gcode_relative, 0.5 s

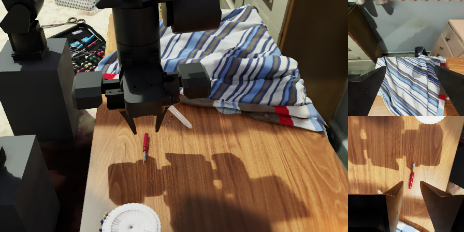R 256 -142 47, 2 -8 -100, -100 -7 -1, 29. L 352 163 288, 78 -2 -62, -1 -100 2, 86. Camera 269 -542 406, 6 76 -65, 100 -7 1

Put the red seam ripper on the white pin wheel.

T1 G91 G1 X0.1 Y4.4 Z-4.3 A2.1 B1.5 C-5.8 S28.4
